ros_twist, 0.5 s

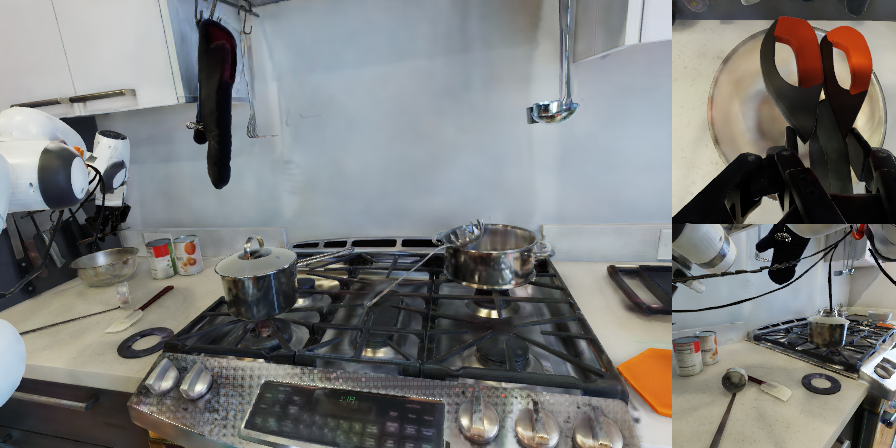R 699 -494 152, 52 3 -86, 25 -96 12, 40. Camera -593 -25 438, 61 -74 -26, -79 -61 -10

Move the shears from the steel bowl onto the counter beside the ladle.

twist: {linear: {x: -0.083, y: 0.220, z: -0.093}, angular: {x: 0.22, y: 0.00, z: 0.08}}
gripper: {position: 0.000}
